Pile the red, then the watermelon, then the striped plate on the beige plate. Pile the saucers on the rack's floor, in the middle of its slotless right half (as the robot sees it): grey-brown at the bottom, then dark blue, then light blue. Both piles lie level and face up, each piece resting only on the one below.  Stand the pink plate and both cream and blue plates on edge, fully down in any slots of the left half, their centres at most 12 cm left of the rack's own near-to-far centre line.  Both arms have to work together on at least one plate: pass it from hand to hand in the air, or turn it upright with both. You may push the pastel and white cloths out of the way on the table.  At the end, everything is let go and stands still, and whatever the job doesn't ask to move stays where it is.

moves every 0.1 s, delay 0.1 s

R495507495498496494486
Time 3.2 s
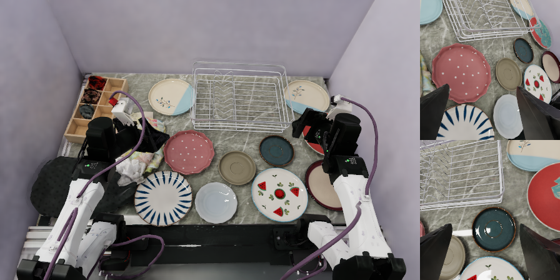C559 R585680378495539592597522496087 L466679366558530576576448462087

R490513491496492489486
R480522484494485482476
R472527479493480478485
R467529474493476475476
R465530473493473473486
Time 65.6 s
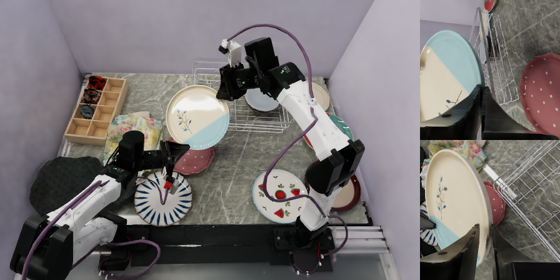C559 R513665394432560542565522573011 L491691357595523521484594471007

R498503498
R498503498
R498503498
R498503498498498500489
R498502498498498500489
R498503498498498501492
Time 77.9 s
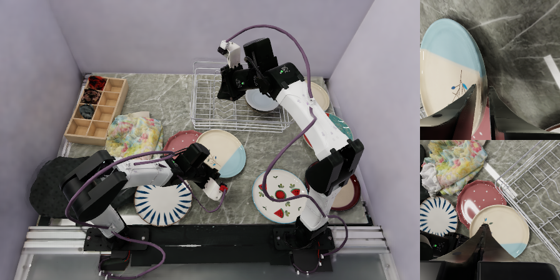C559 R512666393431560540563524574000 L512729352567573514454555431018

L499501499
L500500499500501500491
L500500499500500500491
L500500500500500500494
hold
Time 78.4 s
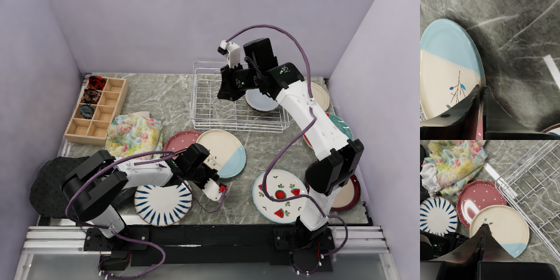C559 R512666393431560540563524574000 L512729352567573513453555431008

hold
hold
L499500499500500500492
L499500500500500500492
L499500500500500500492
hold
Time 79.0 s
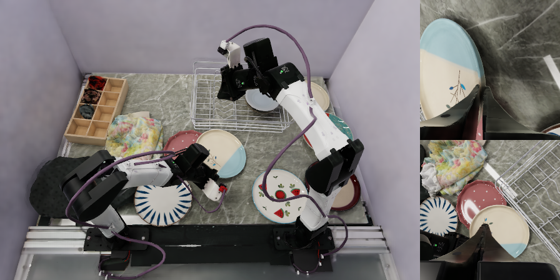C559 R512666393431560540563524574000 L512729352567573513453555431008

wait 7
R514501493497503494516 L504493500502500498493
R528503486494506488516 L508486502505501496493
R544495478494510482530 L512477502507501494493
R556484473496513478517 L515468503510501492493
R562472472500513478512 L518455504512501489493
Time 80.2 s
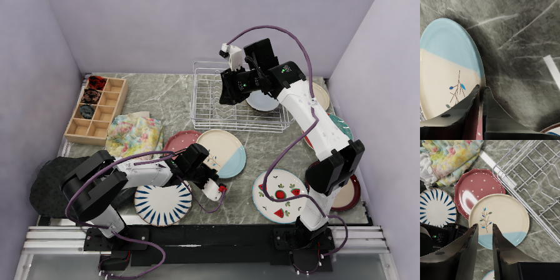C559 R517667390438568538568522570025 L512729352567573513453555431008

R566466469502513478500 L522442505514501487493
R562465471503512481500 L522433502514500486493
R557465473504511484500 L522427501514499486493
R546470479505509489500 L521423497513499487493
R536474484505507492500 L521422494512499487493
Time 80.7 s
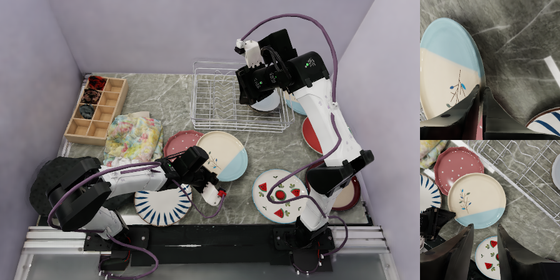C559 R533655382457577547579506561031 L512721345568573512452556433008

R527481488504505494500 L521421493511498487493
R520485491504503496500 L520422490510497487493
R517490494503503496500 L519427491510497487493
R515493494502503496500 L518432492509496487493
R515493494502503497500 L517442501510496487493
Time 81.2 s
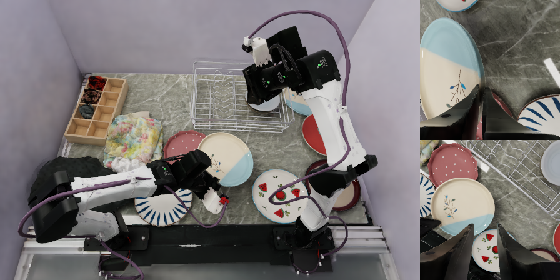C559 R536652381459577549580504560031 L513708335569572510451556434008

R514492494502502497500 L516449509510495487493
R512492495502502498500 L517454515511496487493
R509492496 L519454516511496486493
R505494498 L521452516512497485493
R502497499 L522451517512497484493
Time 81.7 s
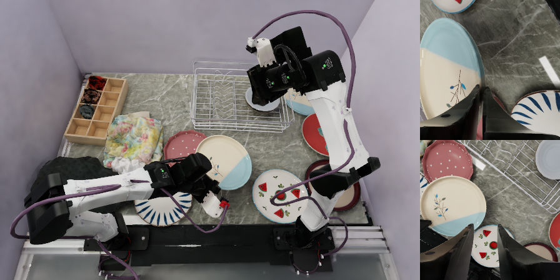C559 R539651379462578551581501559031 L512707333567574510451554432008

L522453516511498485493
R499501501 L519460513510499486493
R498501501 L516473509507500489493
R498501501 L511486505504500493493
R498501501 L507495502502501496493
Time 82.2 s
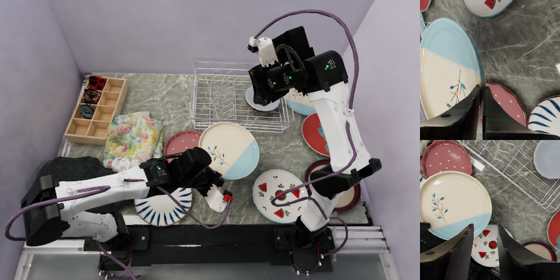C559 R540650379463577551581500558031 L516696337574565518459565436008

R498501501 L505498501
R498501501 L503500501
R498501501 L502502500
R499501501 L500503499
R499501501 L500505499
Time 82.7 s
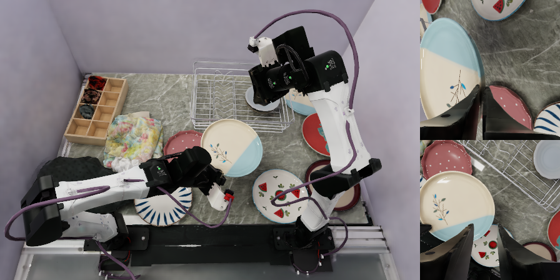C559 R540650379463577551581500558031 L517694338577561519462568437008

R499501501 L499505499
R499501501 L499505499
R499501501 L499505499
R499501502 L499505499
R499501502 L499505499
R499501502 L497500497498501503493
R499503501 L495494494496501504493
R499503501 L500475495496503498493
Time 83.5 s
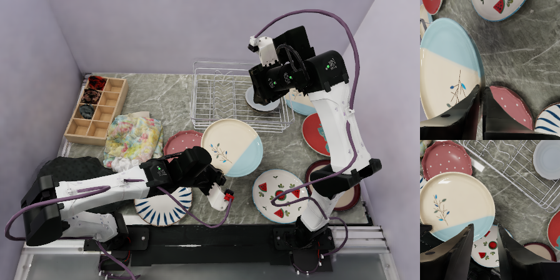C559 R540649379462577552581500558031 L517694337576562519460567437008

R499503501 L506455496496505492493
R499503501 L515443506502510482493
R499503501 L518441516507513475493
R499503501 L515458523515515475493
L513469524522517476493
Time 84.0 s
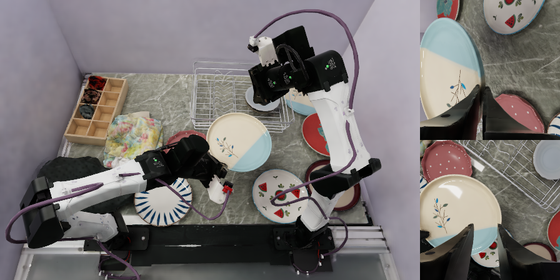C559 R540650379463577552581500558031 L521682341586550512466573441008

L511484519526519478493
L509493515527520479493
L505495513528520479493
L503495512528519478493
L498495509528519477493
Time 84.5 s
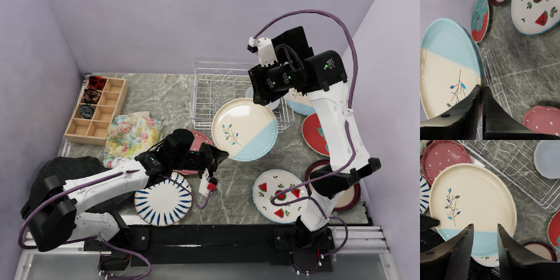C559 R540651379463578551581500558031 L521688350595531507473590466008

L495494507528519477493
L493495504525518478493
L491496502523517480493
L491497500519515483493
L490499499516514486493
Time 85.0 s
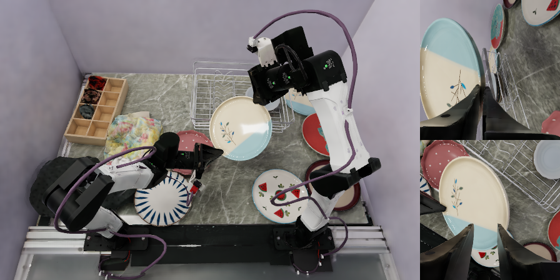C559 R540650379463577551581500558031 L517697356599513499487598487008

L491502499510510491493
L491507500505507495493
L494505497503505497493
L496503495501504498493
L497502494500504499493
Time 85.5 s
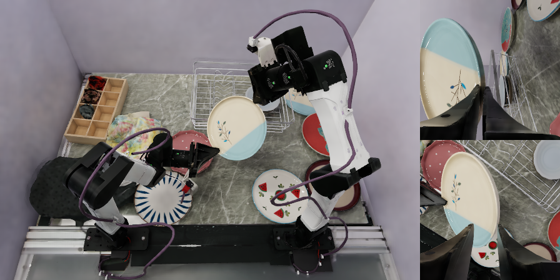C559 R540650379463577551581500558031 L515699358600506494494600495008

L497501494500504500493
L497502495499503500493
L497504496498502501493
L497504497
L498504498
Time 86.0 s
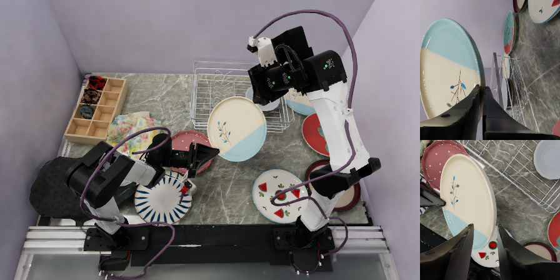C559 R540650379463577551581500558031 L515699357600505492495600496008

L499502499
L499502499
hold
hold
hold
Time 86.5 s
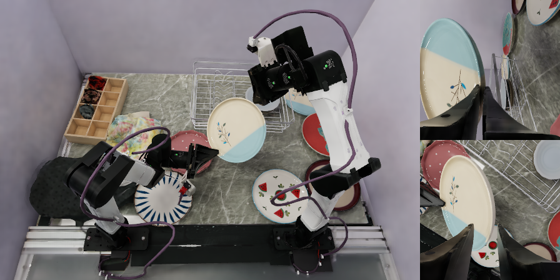C559 R540650379463577551581500558031 L514699357599505491494600495008

hold
hold
hold
L500498501
L500497501
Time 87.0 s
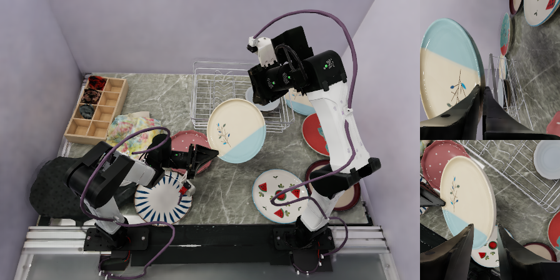C559 R540650379463577551581500558031 L514700357599506491493600494008

L500497501
R499504506502499502500 L500498500
R497509513505499503500 L500498500
R499517514504499503500 L500498500
R500515513505499504500
R501513511505499505500
R500515508505499504500
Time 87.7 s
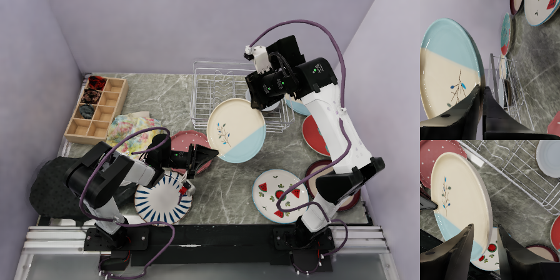C559 R540662382464579549582501558031 L514700356599506491494600494008

R501515503503499503500
R502514500501499502500
R501504500502499502500
R500496501503499503500
R500492501503499503500
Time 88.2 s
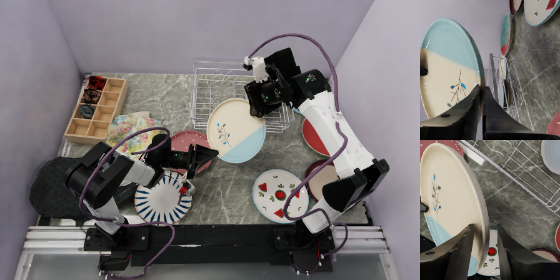C559 R541669382465580548582501558032 L514700356599506491493600494008

R500492500503499502500
R501493499
R501493499502499502487
R501494499501499502487
R501496499501499501491
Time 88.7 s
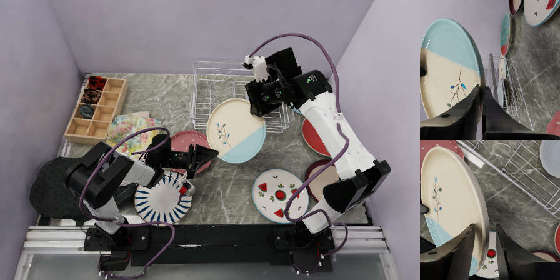C559 R541668382463578550581501558019 L514700356599506491493600494008

hold
hold
hold
R500500500500500500490
R500500500500500500490
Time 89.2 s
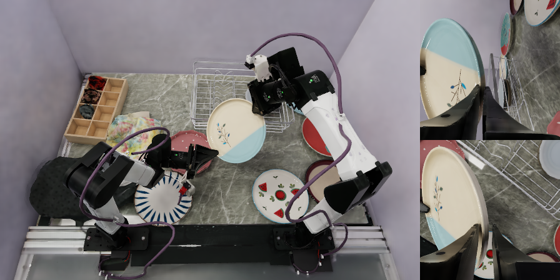C559 R541667382462578550581502559017 L514700356599506491494600494008

R500500500500500500493
hold
hold
hold
R501500501500501499488
R501500501500501499488
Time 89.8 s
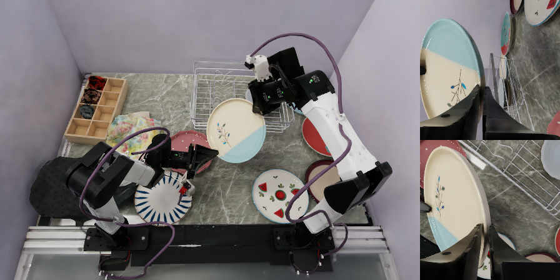C559 R540667382462578550581502559012 L514700357599506492494600494008

R501500501500501500488
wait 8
L500499501500500500514
L500499501500500500509
L500499500500500500507
L500504500
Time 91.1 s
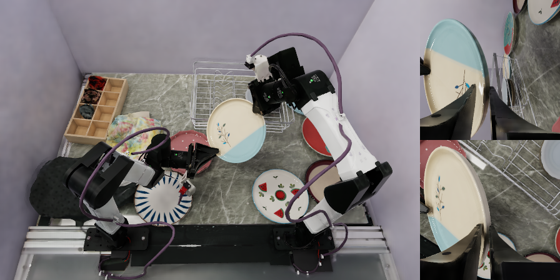C559 R541667382462578550581502559012 L514698357600505492495600496018

L500504500
L500504500
L500504500
L500505500498501501511
L500506499498501501511
L499508499498501501520
